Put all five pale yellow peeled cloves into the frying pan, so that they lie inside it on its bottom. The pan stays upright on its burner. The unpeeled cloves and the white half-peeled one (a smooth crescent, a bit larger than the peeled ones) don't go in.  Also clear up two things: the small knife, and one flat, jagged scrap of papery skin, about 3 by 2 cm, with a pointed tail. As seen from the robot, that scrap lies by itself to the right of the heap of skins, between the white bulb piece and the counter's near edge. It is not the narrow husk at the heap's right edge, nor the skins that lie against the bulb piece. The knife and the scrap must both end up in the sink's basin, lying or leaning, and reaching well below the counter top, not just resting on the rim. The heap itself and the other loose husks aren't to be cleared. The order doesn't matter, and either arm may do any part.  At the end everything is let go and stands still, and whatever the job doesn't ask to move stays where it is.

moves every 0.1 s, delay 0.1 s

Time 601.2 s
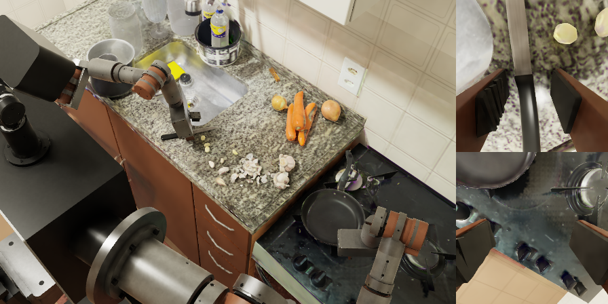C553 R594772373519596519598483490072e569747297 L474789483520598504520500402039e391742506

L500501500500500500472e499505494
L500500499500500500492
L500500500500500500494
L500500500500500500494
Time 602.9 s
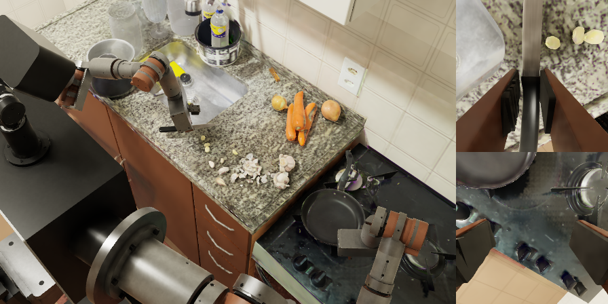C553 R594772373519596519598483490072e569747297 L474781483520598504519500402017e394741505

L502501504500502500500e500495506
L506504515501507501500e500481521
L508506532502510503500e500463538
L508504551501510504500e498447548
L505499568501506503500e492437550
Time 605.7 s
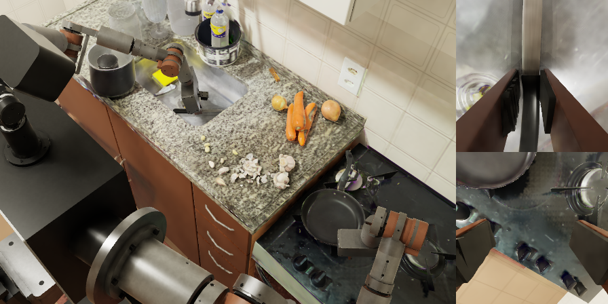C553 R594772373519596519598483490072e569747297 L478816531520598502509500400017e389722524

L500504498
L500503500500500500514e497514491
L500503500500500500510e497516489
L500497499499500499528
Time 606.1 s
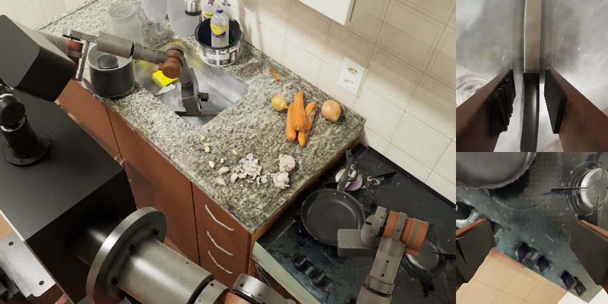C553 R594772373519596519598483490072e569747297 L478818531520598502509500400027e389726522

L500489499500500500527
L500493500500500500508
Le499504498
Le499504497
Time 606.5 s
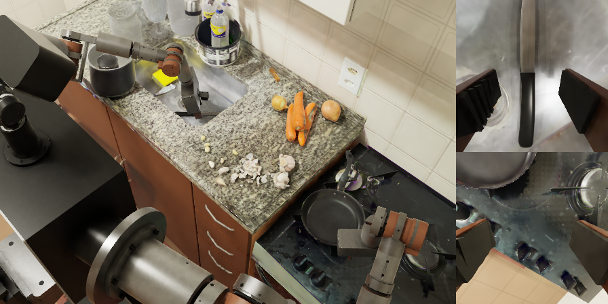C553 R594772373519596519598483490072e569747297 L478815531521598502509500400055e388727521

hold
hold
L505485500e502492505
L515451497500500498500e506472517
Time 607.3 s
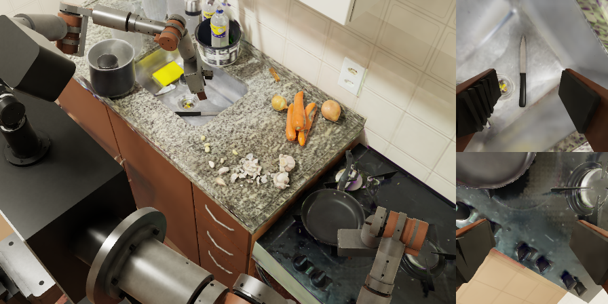C553 R594772373519596519598483490072e569747297 L483782526522598501509499400055e390708531

L498480498e499484505
L499497500
hold
hold
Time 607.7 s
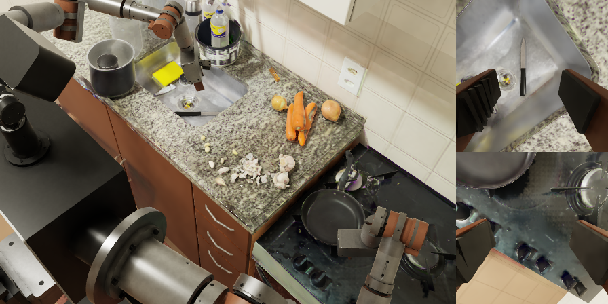C553 R594772373519596519598483490072e569747297 L482773525521598502509500400055e390700534

hold
L504501497e505501498
L515504489500501500500e515506492
L529508478500503500500e528512485
L540511464499504499500e538515477
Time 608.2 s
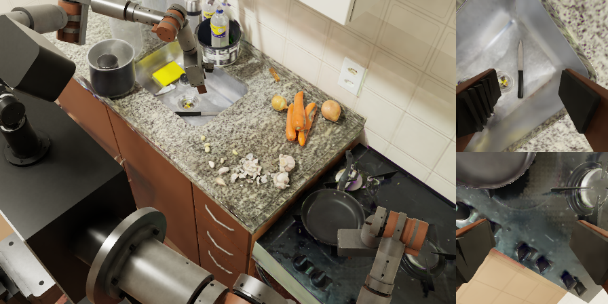C553 R594772373519596519598483490072e569747297 L486775522521598501508500400055e395702531

L548511452499505498500e545517468
L553511441499506498500e551517459
L554510430499506499500e554515451
L552507422499507499500e554512444
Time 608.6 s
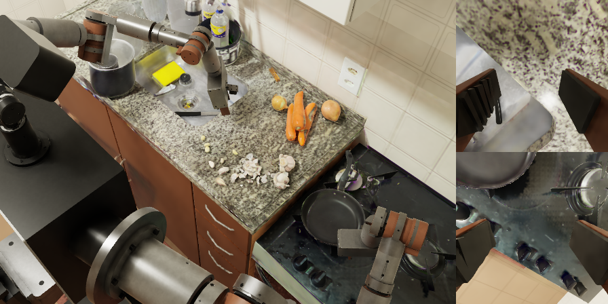C553 R594772373519596519598483490072e569747297 L507780500523597499501499400055e414708516

L548503417500507499500e549508440
L541499415500507499500e544503438
L533495417500507499500e536499440
L525493426500507499500e529496444
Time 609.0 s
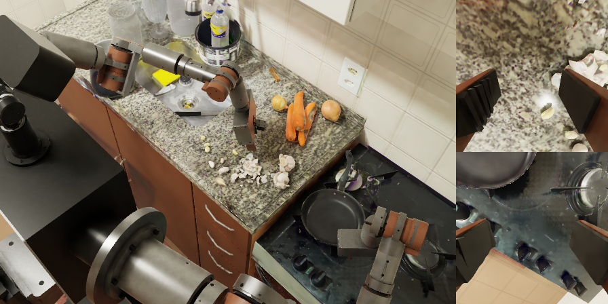C553 R594772373519596519598483490072e569747297 L526781466524597497491499400055e434711492

L519492437500506499500e522495453
L512493451500504500500e515494463
L506495471500503500500e508496478
L503498489e503499492
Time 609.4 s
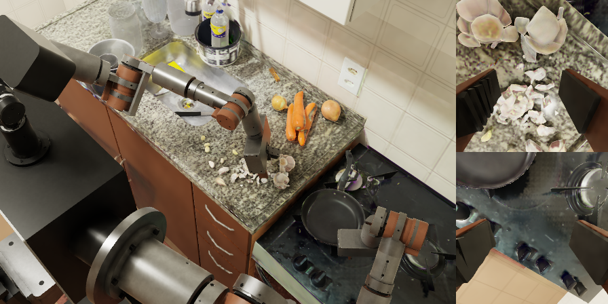C553 R594772373519596519598483490072e569747297 L533778442524597495483499401055e443709473

hold
hold
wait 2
L501504499
L503509499
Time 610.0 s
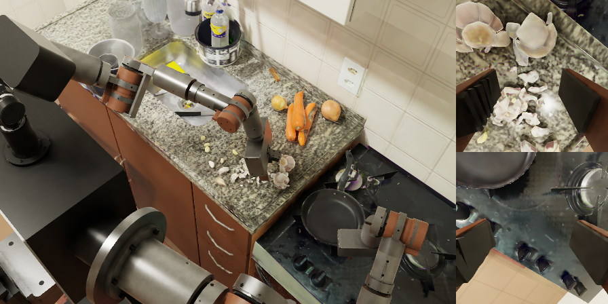C553 R594772373519596519598483490072e569747297 L534779441524597495483500401055e443709471

L503510498
L502511498e498513485
L502511499e497515485
L500512496
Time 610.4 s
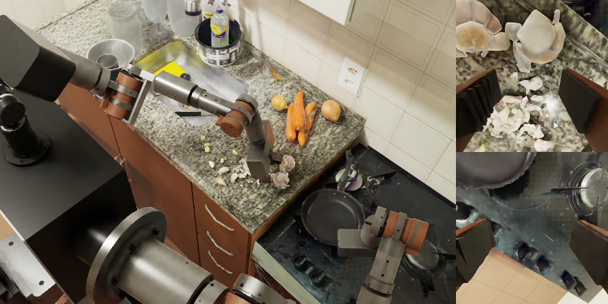C553 R594772373519596519598483490072e569747297 L535783441525597496483500402055e443711467

L500512499
L500512500
L500510500
L500508500
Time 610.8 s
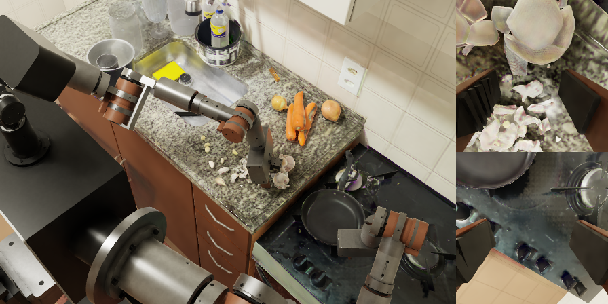C553 R594772373519596519598483490072e569747297 L535788440524597495483500401055e443713465

L499505500
L499503500
L500502499500500500495
L500501499500500500495
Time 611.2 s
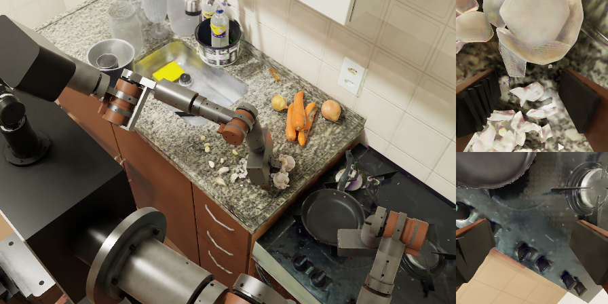C553 R594772373519596519598483490072e569747297 L535789440524597496483500401054e443714464

L500500500500500500490
L500500500500500500490
L499502499500500500490
L500499500500500500490
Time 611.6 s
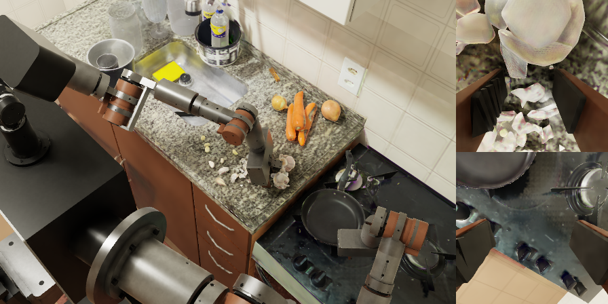C553 R594772373519596519598483490072e569747297 L535789440525597496483500401040e443714464

L499500500500500500490
L500500500500500500490
L500500499500500500490
L500500500500500500495
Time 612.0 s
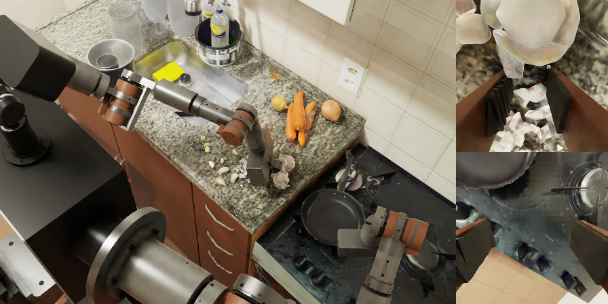C553 R594772373519596519598483490072e569747297 L535789440525597495482500402031e443714464

L500500500500500500495
L500495500500500500495
L500490500500500500505
L500489500
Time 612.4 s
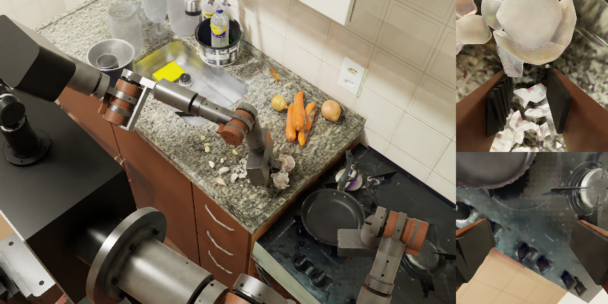C553 R594772373519596519598483490072e569747297 L535788440525597496482500402031e443714465

L500489500
L500489500
L500489501e499502499
L499488501e498504500
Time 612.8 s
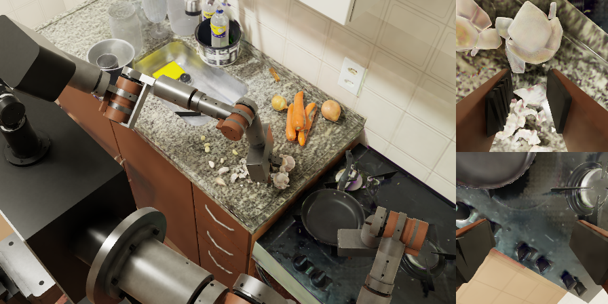C553 R594772373519596519598483490072e569747297 L535783440525597496483500402031e443713466

L497489500
L496490501
L495490501
L495491502
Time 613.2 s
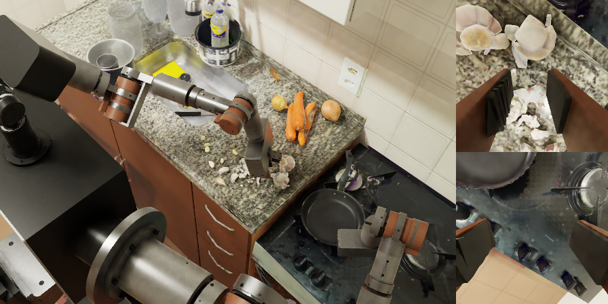C553 R594772373519596519598483490072e569747297 L534778440525597496482500402031e442714467

L494491502
L496495501
hold
hold
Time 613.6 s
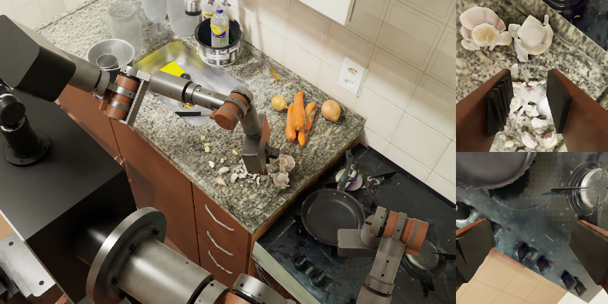C553 R594772373519596519598483490072e569747297 L532775440525597496482500402031e441715470

hold
L498501507500498500500e498501505
L493504524499494501500e494502519
L485507547499489502500e487503536
L475509567499485503500e479502551
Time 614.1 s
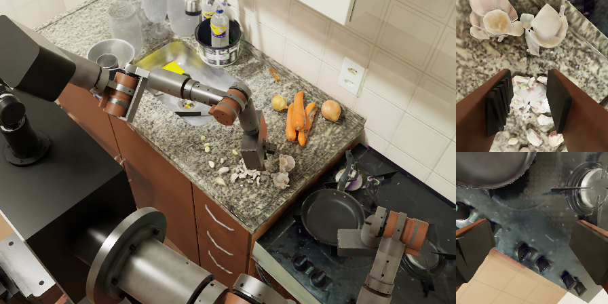C553 R594772373519596519598483490072e569747297 L530777448524597496489499401031e439715476

L465508580499482504500e471499561
L455506586499479505500e463495566
L445503586499479506500e456489567
L438499582499479506500e451485564
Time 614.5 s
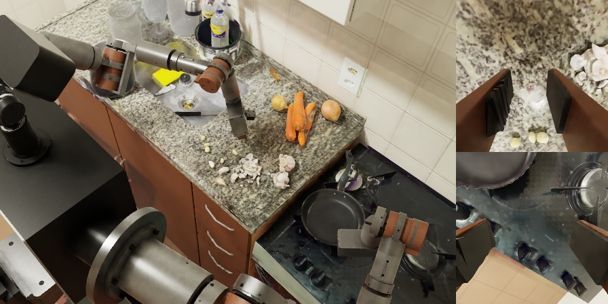C553 R594772373519596519598483490072e569747297 L513779481518598499518496402031e425714501

L435496574500479506500e449481557
L436494563500482507500e451479548
L442493549500485506500e456479537
L455493534500488504500e465483526
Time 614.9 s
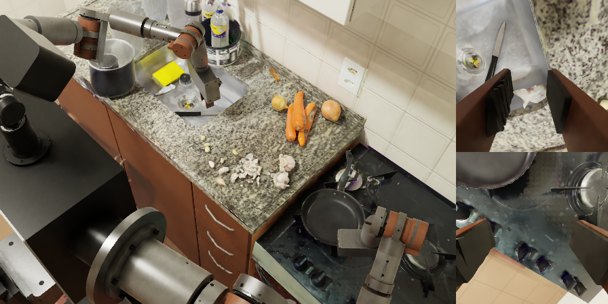C553 R594772373519596519598483490072e569747297 L485778510508600502547498412031e405707524

L473496519500493503500e479490514
L490499508e492496505
L498500502
hold
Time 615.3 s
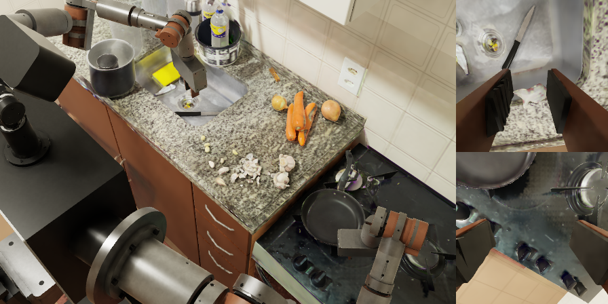C553 R594772373519596519598483490072e569747297 L476776517504600503554500416031e397704530

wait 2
L504523501e501512495
L507575502499499499500e503539482
L499613499e501557471
L488594495500501502500e500547474
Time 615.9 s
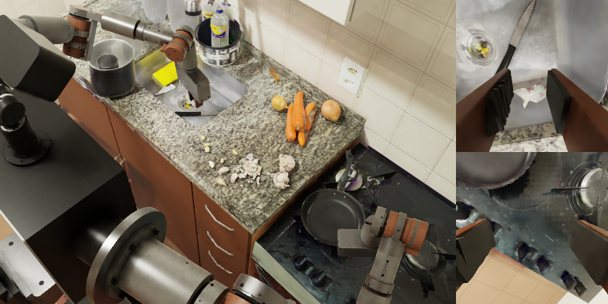C553 R594772373519596519598483490072e569747297 L478797519506600502555499417031e397712526

L491540495e500520488
L498507498
hold
hold
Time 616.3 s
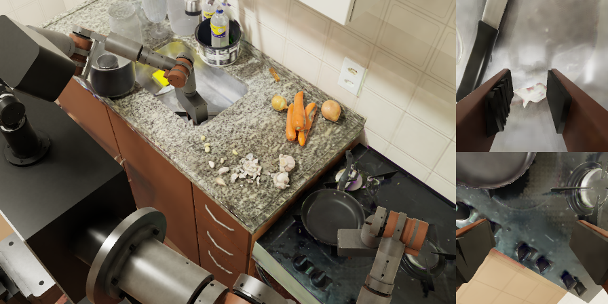C553 R594772373519596519598483490072e569747297 L475814517504600502555500416031e397722520

hold
L500503501
L500505500
L500504500e497515490
L500504500e496519488
L500506498
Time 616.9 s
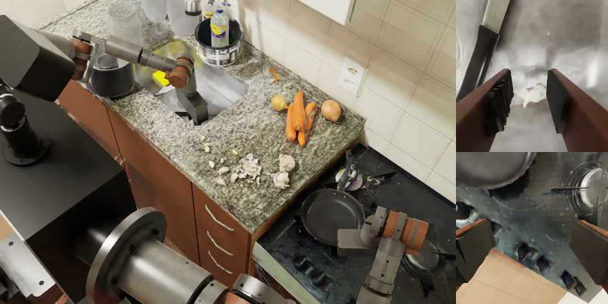C553 R594772373519596519598483490072e569747297 L475816518504600503554500416031e397725518

L500504499
L500503500500500500514e498513490
L500502500500500500510e498516488
L500496497500499500506
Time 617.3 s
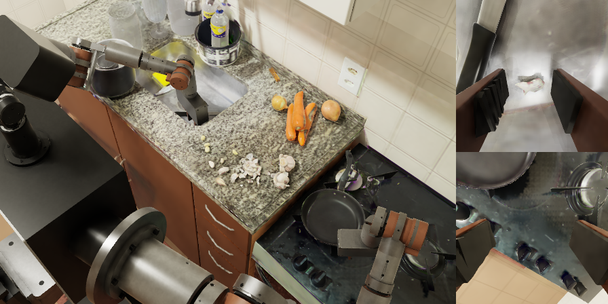C553 R594772373519596519598483490072e569747297 L475817518504600503554500416041e396730515

L500489499500500500505
L501493500
Le499504497
Le499504497
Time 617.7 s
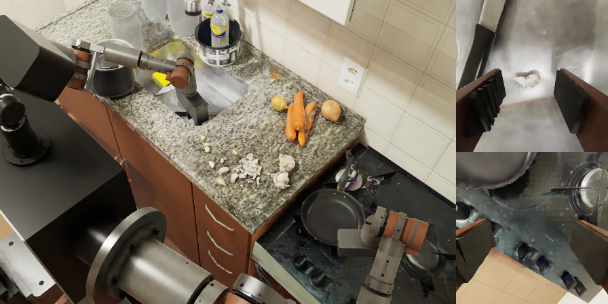C553 R594772373519596519598483490072e569747297 L476815517504600503554500416046e396731514

hold
hold
hold
L502488505e500492507
L505456514500500498500e498471524
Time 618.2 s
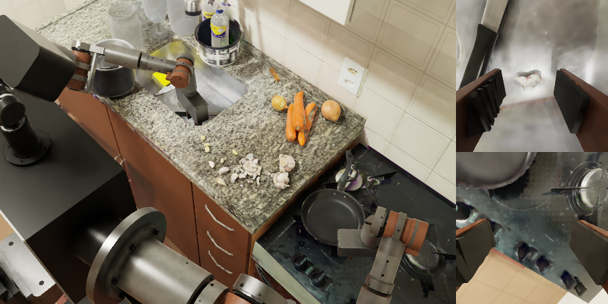C553 R594772373519596519598483490072e569747297 L476814517504600502554500416046e395729516

L503423523501500497500e493447540
L492406525e488430546
L479407519501500500500e481426541
L472424513501500502500e479436530
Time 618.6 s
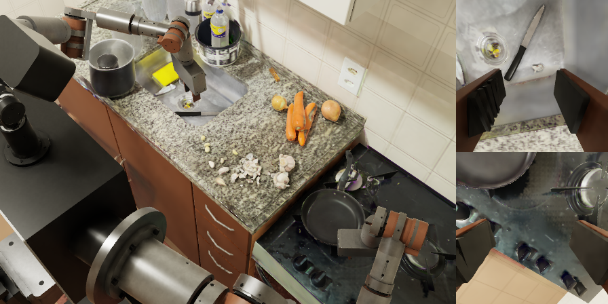C553 R594772373519596519598483490072e569747297 L474782524506600502554498416046e392709529

L478454508e484460517
L491482504e492484506
L498497501
hold
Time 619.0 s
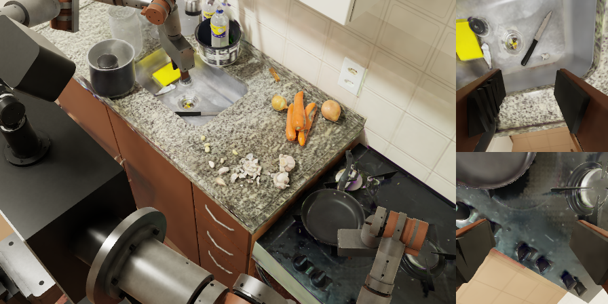C553 R594772373519596519598483490072e569747298 L466765527505600503554500416046e386693537

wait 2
R497502504500499501500e499501503
R491505517502498504500e498501511
R481507533503496508500e497501522
R470509548503493510500e495501533
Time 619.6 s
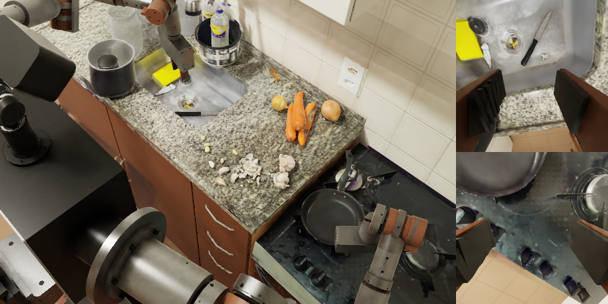C553 R591774378514597521599487493072e569747301 L466765527505600503554500416046e386693537

R460508561505491512500e493499542
R449506570505489513500e492495550
R440503576503487513500e491490557
R431498578502486512500e489484562
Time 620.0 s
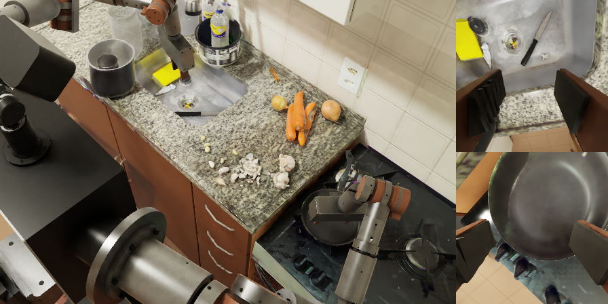C553 R572778405492596527600506507072e565746320 L466765527505600503554500416046e386693537

R426494575502485509500e488478563
R425492569501484505500e486472562
R427491561500484502500e485466561
R434491552499485498500e483462556
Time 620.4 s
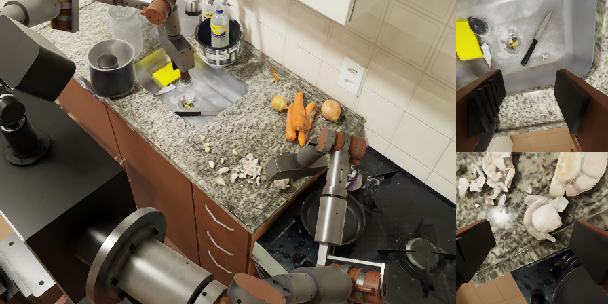C553 R540777436475594524594518529072e560736346 L466765527505600503554500416046e386693537

R445492543499487495500e482459551
R457493536499489492500e482458544
R470494530499491490500e482459538
R481494525500493490500e484464530
